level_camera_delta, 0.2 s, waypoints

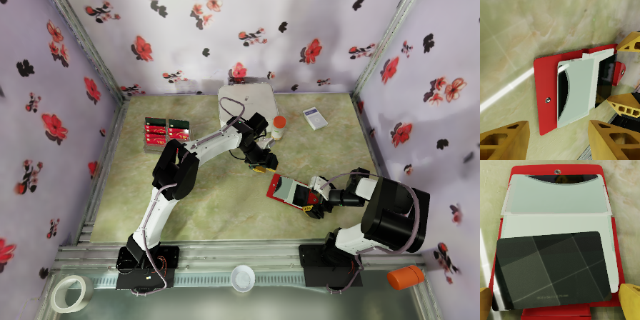R 260 833 322, -68 67 28, 38 0 93, 92. L 109 780 411, 58 78 -25, 72 -63 -28, 41. Camera 851, 0 86 50, 100 0 0

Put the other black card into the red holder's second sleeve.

R500498499501494499501 L500500500500500500499
